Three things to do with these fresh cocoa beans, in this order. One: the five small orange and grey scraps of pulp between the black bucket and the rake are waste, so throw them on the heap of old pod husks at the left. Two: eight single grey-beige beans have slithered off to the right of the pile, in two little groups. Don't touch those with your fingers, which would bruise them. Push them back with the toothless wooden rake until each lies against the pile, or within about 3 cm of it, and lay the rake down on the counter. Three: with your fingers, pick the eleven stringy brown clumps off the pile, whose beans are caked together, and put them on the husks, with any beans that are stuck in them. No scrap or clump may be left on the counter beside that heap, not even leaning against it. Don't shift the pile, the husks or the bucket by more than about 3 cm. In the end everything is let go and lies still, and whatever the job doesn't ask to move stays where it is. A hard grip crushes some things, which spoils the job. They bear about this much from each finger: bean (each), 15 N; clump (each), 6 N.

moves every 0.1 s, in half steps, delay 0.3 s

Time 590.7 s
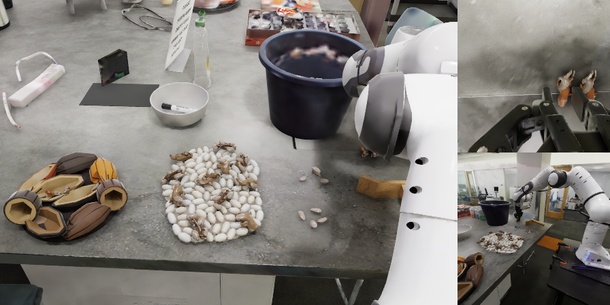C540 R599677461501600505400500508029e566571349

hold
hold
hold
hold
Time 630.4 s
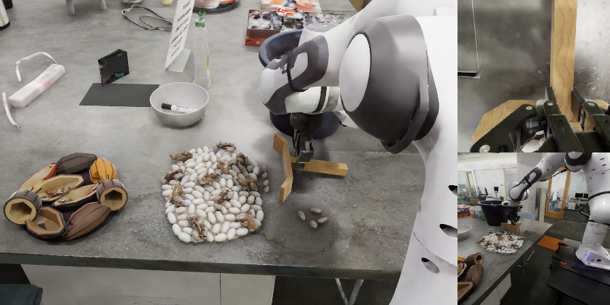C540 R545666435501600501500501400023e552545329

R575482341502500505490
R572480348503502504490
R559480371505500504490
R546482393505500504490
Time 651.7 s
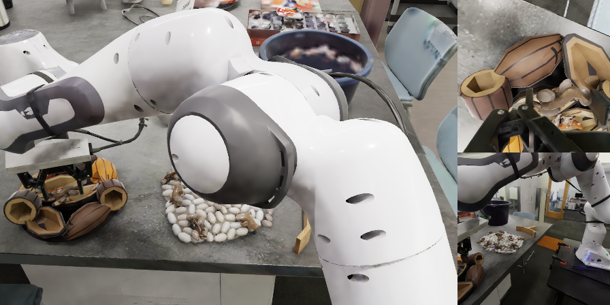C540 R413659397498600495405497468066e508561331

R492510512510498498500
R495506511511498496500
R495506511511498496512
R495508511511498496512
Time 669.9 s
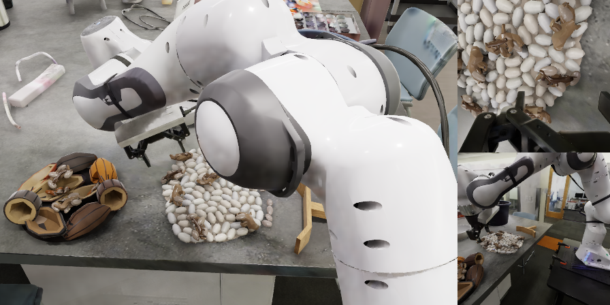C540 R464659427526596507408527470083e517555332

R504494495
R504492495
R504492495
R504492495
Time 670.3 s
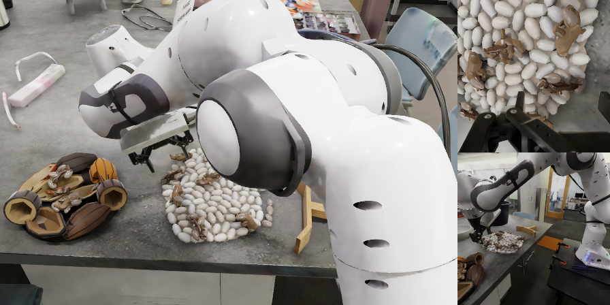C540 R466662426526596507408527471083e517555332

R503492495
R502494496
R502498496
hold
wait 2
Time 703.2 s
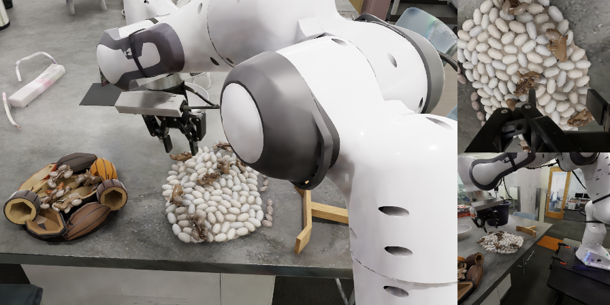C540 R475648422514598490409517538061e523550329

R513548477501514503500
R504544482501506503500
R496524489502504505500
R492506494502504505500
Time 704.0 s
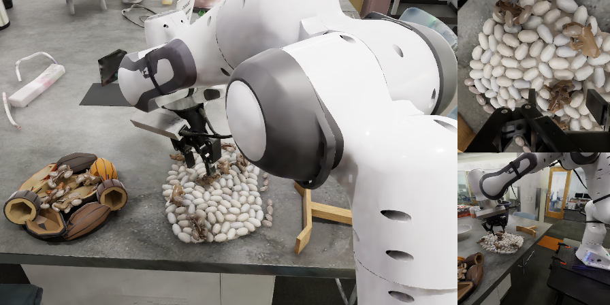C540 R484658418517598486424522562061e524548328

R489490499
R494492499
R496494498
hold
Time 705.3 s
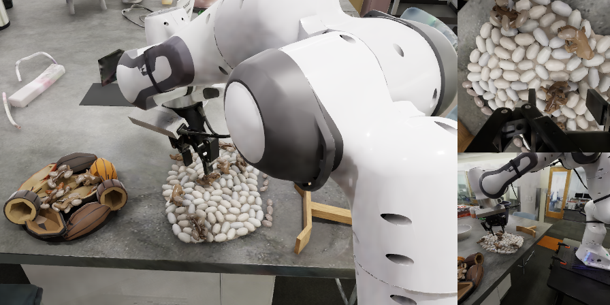C540 R482657418515598487425519563061e524548327

R507558494
R507558494
R505556498
R503540504
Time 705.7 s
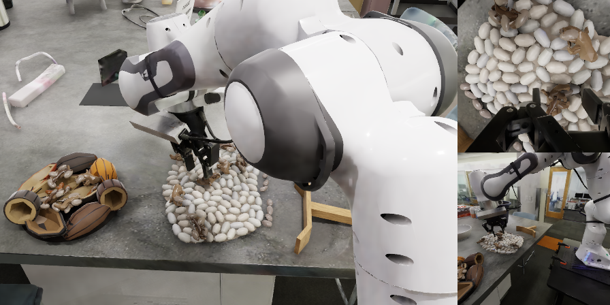C540 R483660417514598487424519563053e524548327

R501526507
R498516508
R498510510
R498510510
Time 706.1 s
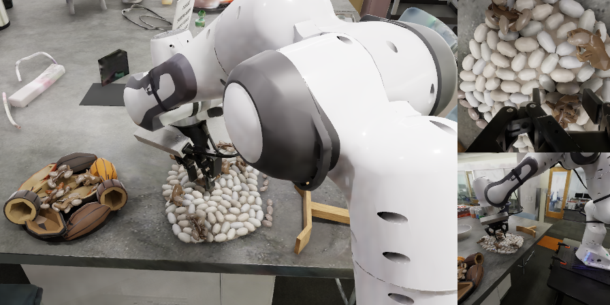C540 R484666416514598487424519562053e524548327

R498510510
R498508510
R498504510
R498502508
R499498506
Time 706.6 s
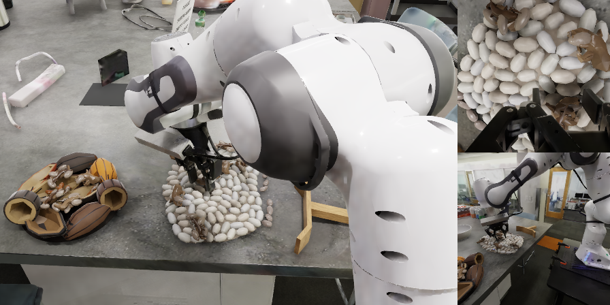C540 R484668416514598487424519562053e524549328

hold
hold
R502498496
R503498495
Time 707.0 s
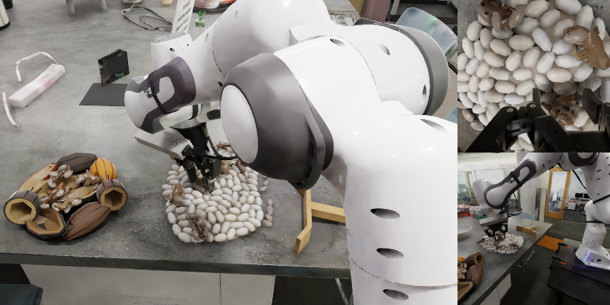C540 R484668417514598487424519563053e523550329

R501500494
R503500495
R503498495
R504498497
R504498497
hold
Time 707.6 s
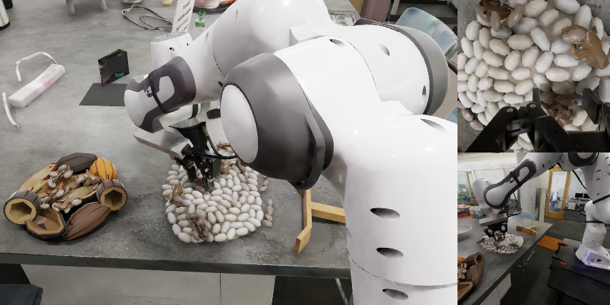C540 R484668417514598487424519563053e523550329

hold
hold
R501498498500500500489
R501498498500502500489
R501498498500502500491
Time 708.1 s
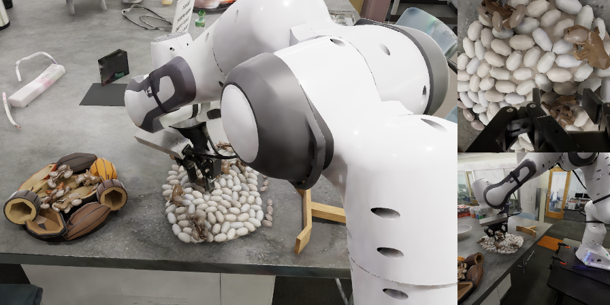C540 R484668417514598487424519562053e523550329

hold
hold
hold
hold
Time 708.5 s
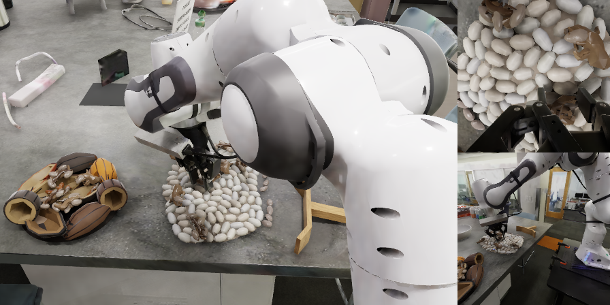C540 R484668417514598487424519562042e523550329

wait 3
R500490500
R497482501
R495458502
R493436506
R490426506
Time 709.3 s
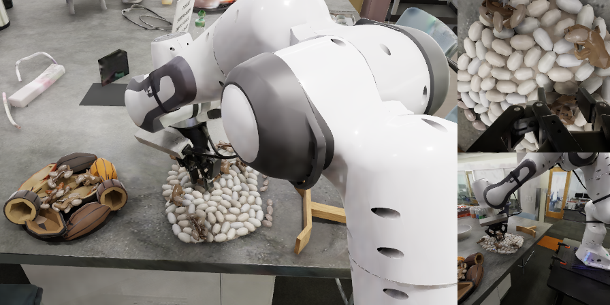C540 R484668417515598487425520563042e524550329

R490424506
R491442505
R492460503
R494482504
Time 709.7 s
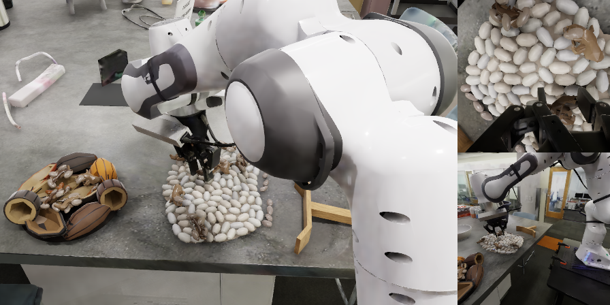C540 R484660417515598487425520563042e524548327

R494496504
R494502504
R494504504
R494504504
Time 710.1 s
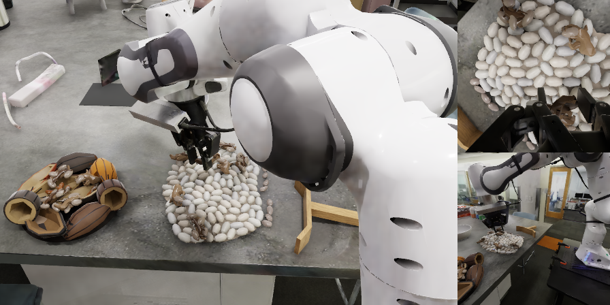C540 R484653417515598487425520563042e525546325

R494504504
R494504504
R494504504
R496504505
R496504503
R496504503
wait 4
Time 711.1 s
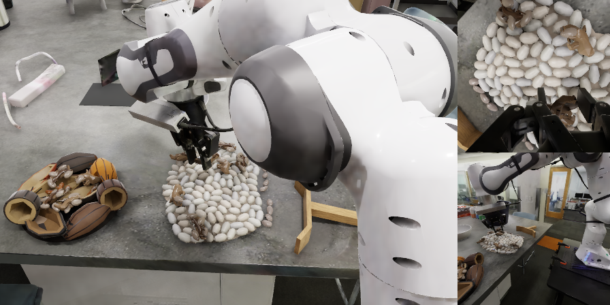C540 R483653418515598487425520563042e525546325

hold
R486496496501498503500
R475492492
R439486484503496504500
R408480479503496504500
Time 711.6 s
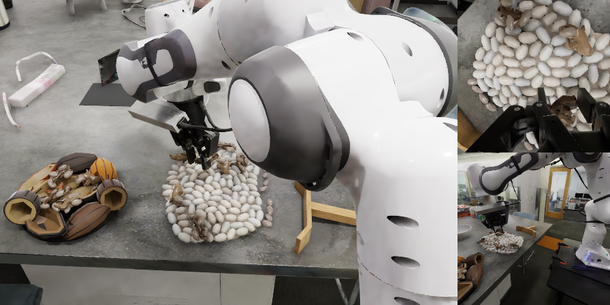C540 R483653418515598487425519563042e525547326

R368482471506492507500
R339486466506492510500
R324496465508492511500
R316502468510492511500
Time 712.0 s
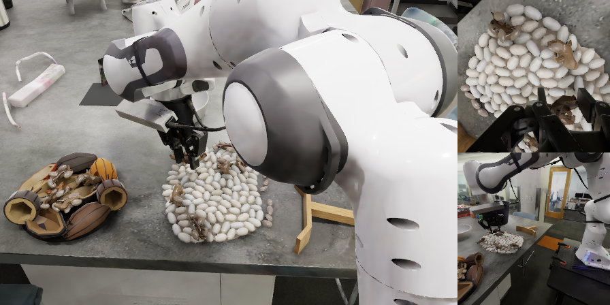C540 R474651416512599488422517560042e523547325

R318506473512494512500
R320508479512494512500
R339510486512494512500
R356508491511496510500
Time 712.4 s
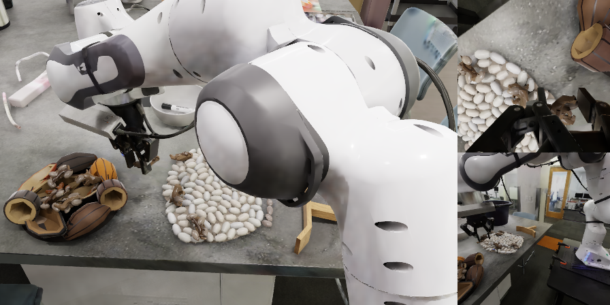C540 R448649409507599492417511554042e516550324

R390516499510498507500
R417524507511500505500
R446540512509502504500
R465552514508504502500
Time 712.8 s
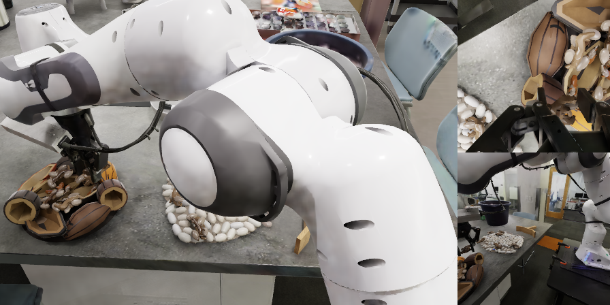C540 R423650403502600496413504549042e508556325

R480550515507504499500
R489544515507506499500
R491526514507506499500
R494512513507504499500
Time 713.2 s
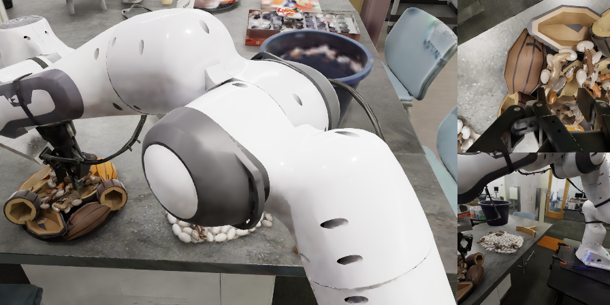C540 R415655402499600496412501548042e504560327

R497502512507504499500
R497498512508504497500
R498500510508504497510
R498502508508504497510
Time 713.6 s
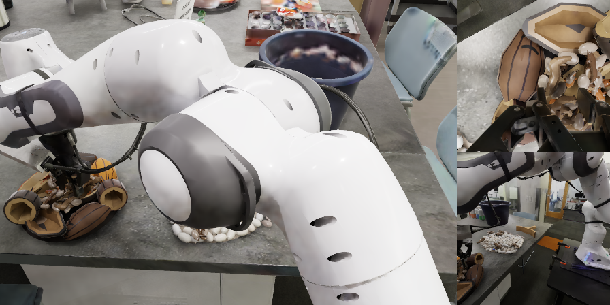C540 R414660403499600496412501548042e502563328

R497502505507504499508
R498502504
hold
R503502499
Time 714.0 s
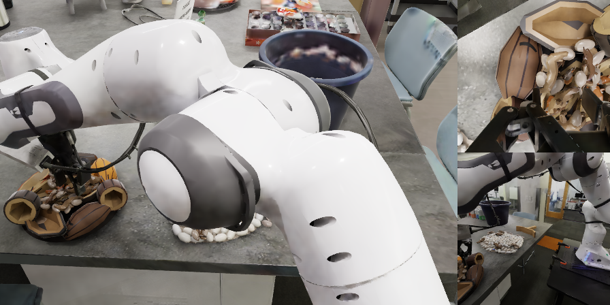C540 R414659404500600498413501549052e502563328

R504502497
R504502497
R504502497
R504500497
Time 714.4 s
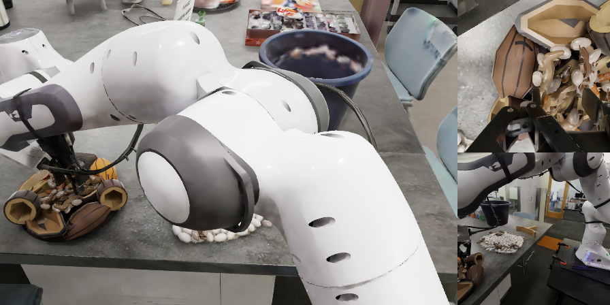C540 R413659404500600500413500550052e502563328

R504498497
R503496499
R503496499
R503496499
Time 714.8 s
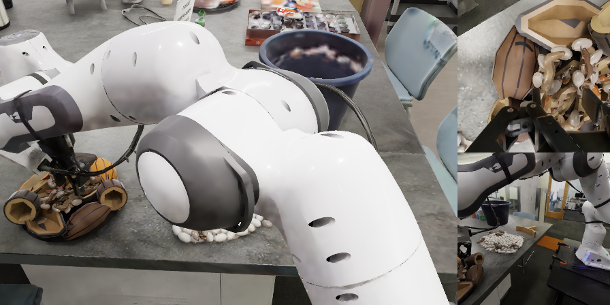C540 R413660404500600500413500550052e502563328

R503496499
R503496499
R503496499
R503496499
R503498499
R503498499
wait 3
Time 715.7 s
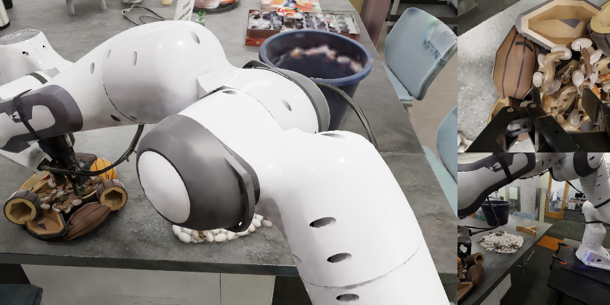C540 R414659404499600500413499550052e502562328

R504484500
R504468500
R521448508498490499500
R541434513496482498500
R585444527493454497500
R618462540490432498500
R653482550488414497528
R671496554487406498528
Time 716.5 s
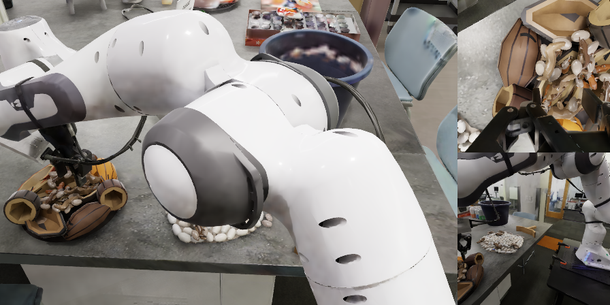C540 R416653406499600501411499546052e505560327

R676502554487400498526
R675500552487398500516
R669498549486396502505
R667496550486396502500
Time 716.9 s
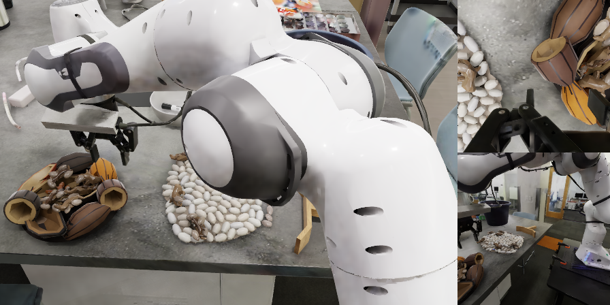C540 R438649416501600497400501508069e515555329

R666496552487396505500
R664496556486396507500
R663496557485398508500
R661496561485398508500
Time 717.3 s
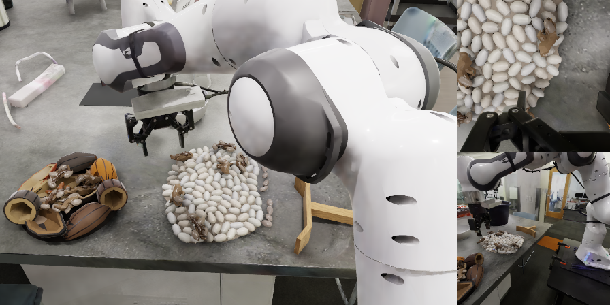C540 R466650425504600492409500459080e526552332

R643496559487408509500
R623496558487416509500
R583506548489432510500
R554516541489444508500
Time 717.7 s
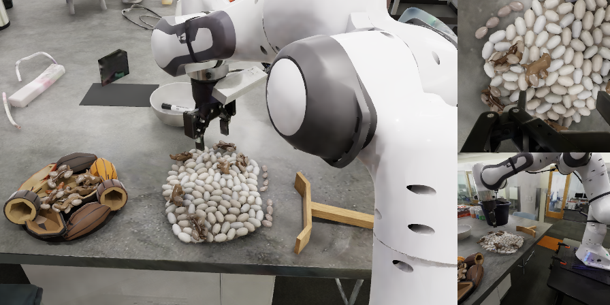C540 R493650433506599487440494420079e535551335

R528544529493464506500
R515564520496478505500
R503568517496488505500
R499564517498492504500
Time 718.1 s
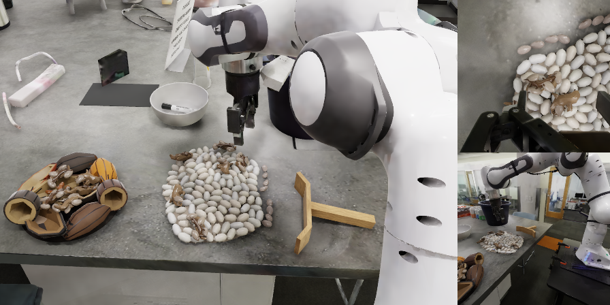C540 R509650438508599485468488406079e541552337

R498544519500492504500
R495524520503494504500
R497512521503494504500
R497506521503494504500
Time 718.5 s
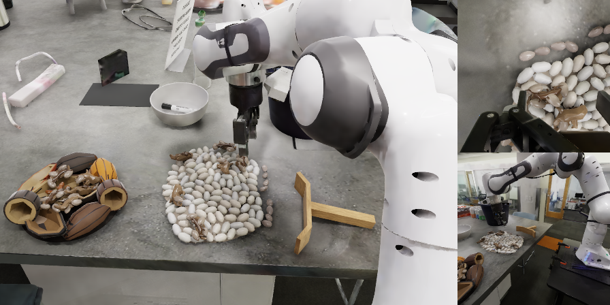C540 R511658437508598482473485405079e541555340

R498506519503494504500
R496506518503496504500
R497506516
R497506512
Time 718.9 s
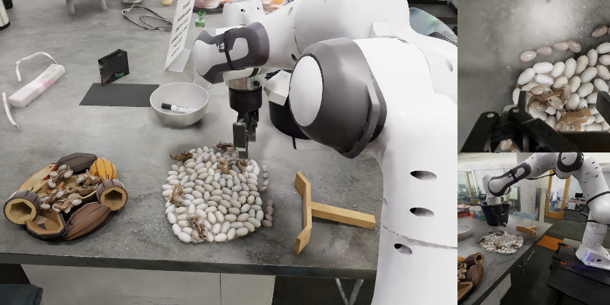C540 R511660437508598483474485405079e541556340

R498504510
R498502510
R497500507
R498500504
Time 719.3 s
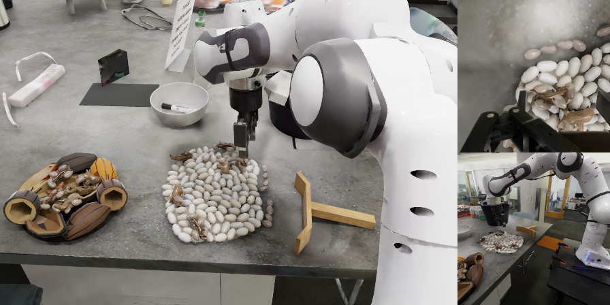C540 R511660439508598484475486404079e542556341

hold
hold
R502498496
R502498496
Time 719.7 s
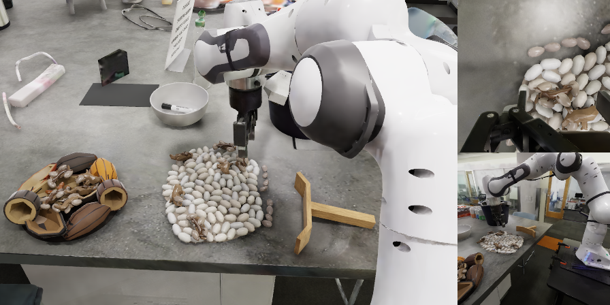C540 R511661440507599484475486404079e542557342

R502498496
R502498496
R502498496
R502498496
R502498496
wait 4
R502512496500500500492
R503526495500500500492
R503544493500500500494
R505562489
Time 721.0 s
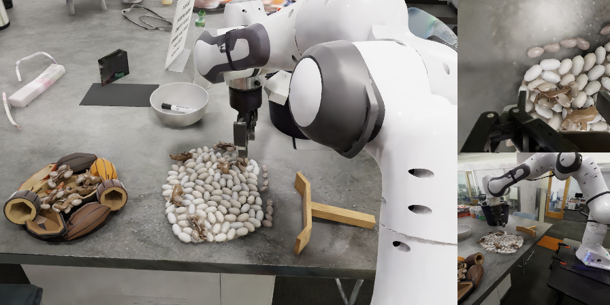C540 R511661440507598484475486404078e542557342

R503564493
R503562495
R504542497
R502526501
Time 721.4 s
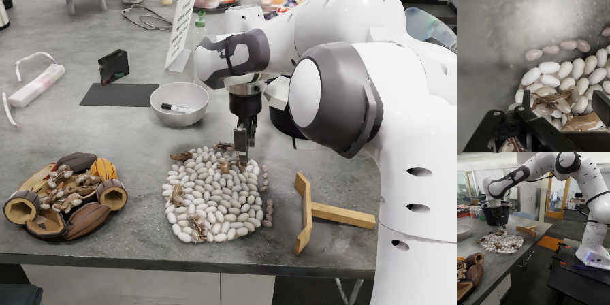C540 R511665438508598482476485404071e542558342

R503514504
R503508504
R503508504
R503508504
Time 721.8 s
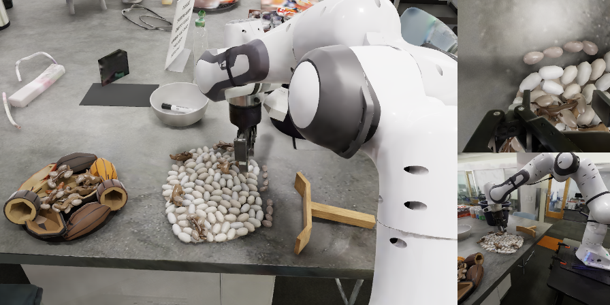C540 R511671437507598482476484404071e542559344

R504508502
R503504499
hold
hold
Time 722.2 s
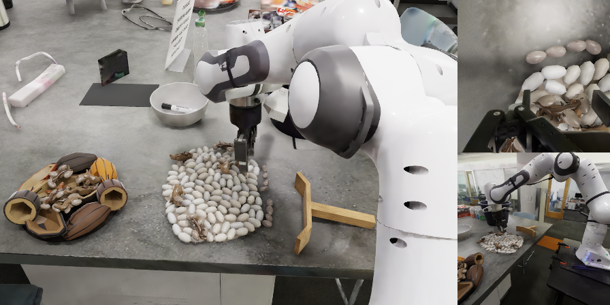C540 R511671438507598483476485404071e542559344

R499496497
R499496497
R499496497
R499496497
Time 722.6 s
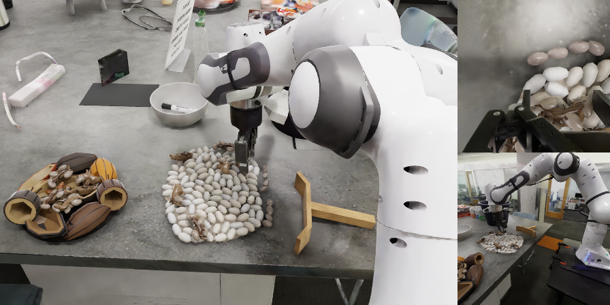C540 R511672438507598484476486404071e542559344

R499496497
hold
hold
hold
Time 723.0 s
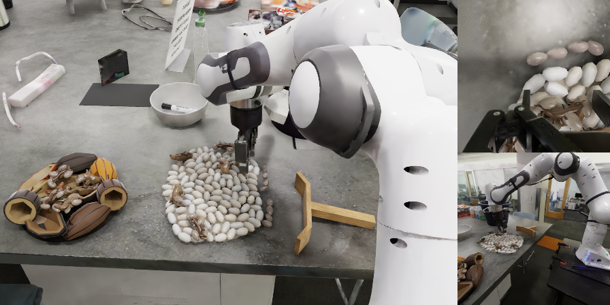C540 R511672438507598484475486404071e542559343

hold
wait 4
R502500501500500500490
R502500501500500500490
R502500501500500500492
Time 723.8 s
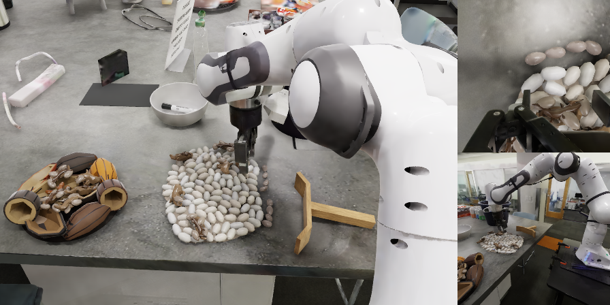C540 R511672438507598484475486404071e542559343

hold
hold
hold
hold
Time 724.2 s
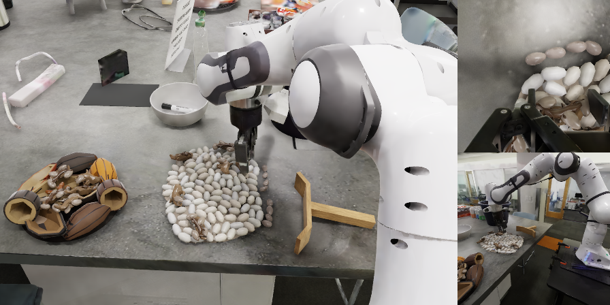C540 R511671438507598484475486404061e542559343

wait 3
R499492502
R499484502
R498458504
R496436505
R496422505
R494418504
R491434500
R489452499
R488474497494500504500
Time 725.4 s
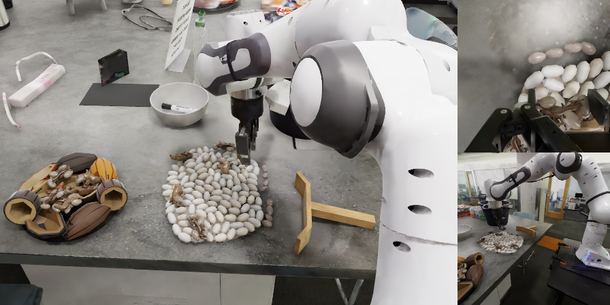C540 R512664439508599485475488404061e542557341

R488486497494500504500
R488494497493500506500
R488494497495500506500
R487496498495500506500
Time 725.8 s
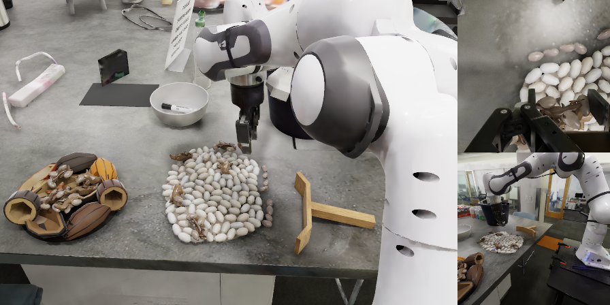C540 R512657439509599486475489404061e542555339

R487496498495500506500
R489496499496498505500
R490498502
R494502504
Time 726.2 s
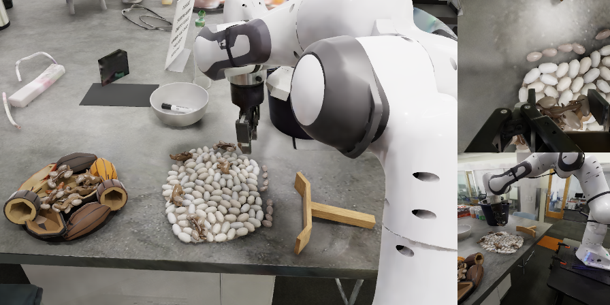C540 R512657439509598485475488404061e542555339

R498506504
R500506504
R501506503
hold
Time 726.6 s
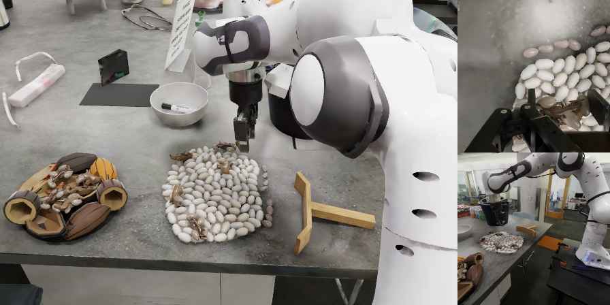C540 R511656439508598484475486404061e541555340

hold
hold
hold
hold
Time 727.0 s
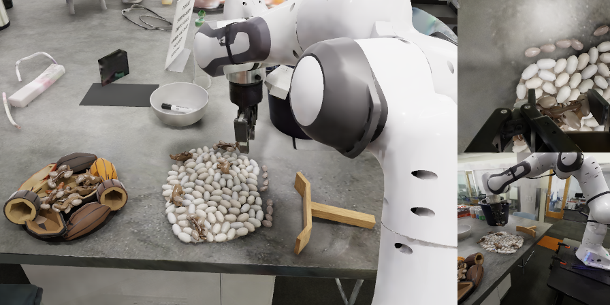C540 R511657439507598483476485404061e542556340

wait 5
R489494495
R477490493502502501500
R438480486504504502500
R406472480505508503500
R363468473510514502500
R332468467514518502500
R313476465518520504500
